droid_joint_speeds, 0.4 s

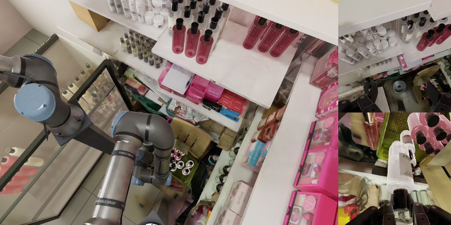R joints 132 14 103 -203 -134 -85, 271 -126 -591, 44 -54 -72, 78 63 0, 27. L joints 72 -126 113 -102 -82 -17, 371 365 302, 46 0 -89, 1 -100 1, 88. Camera 189 -182 645, 23 28 -93, 77 -64 0

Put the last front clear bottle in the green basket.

[-0.02, 0.13, -0.15, -0.03, -0.02, -0.08, 1.00, 0.00, 0.00, 0.00, 0.00, 0.00, 0.00, 0.00]
